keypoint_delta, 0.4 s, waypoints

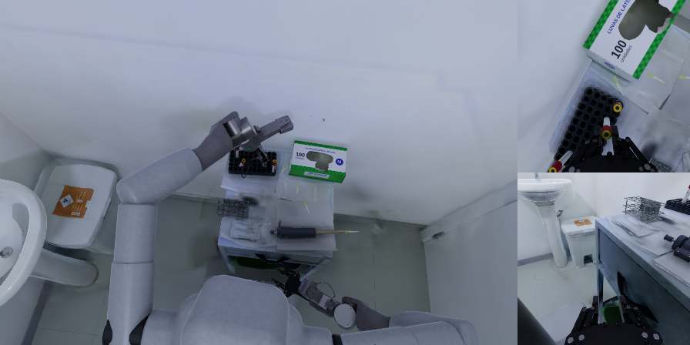R 90 1189 131, -80 34 50, 53 0 85, 30. L 41 1035 526, 33 93 15, 40 0 -92, 15. Camera 1147, 2 91 41, 100 -2 0

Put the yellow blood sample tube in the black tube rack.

R500500500503500504498500496 L506504497485503521497501493
